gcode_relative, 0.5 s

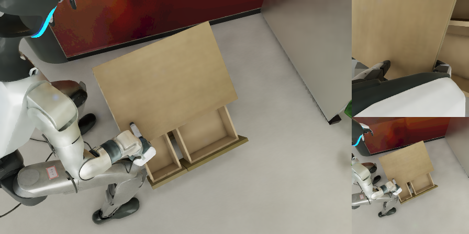R 185 -145 319, 57 74 -36, 4 -46 -89, 89, tips -14 85 182, -10 187 174, -18 119 111, -38 113 100, -60 114 95. L 312 286 542, -14 -22 -97, 97 17 -18, 98, tips -3 71 183, -7 187 180, 3 113 110, 24 115 104, 44 119 101. Camera -76 -529 1346, 34 28 -90, 61 -79 -1

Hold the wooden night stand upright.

T1 G91 G1 X2.8 Y16.0 Z19.1 A0.4 B-1.2 C0.7 S88.2
T2 G91 G1 X0.0 Y0.0 Z0.0 A0.0 B0.0 C0.0 S99.0
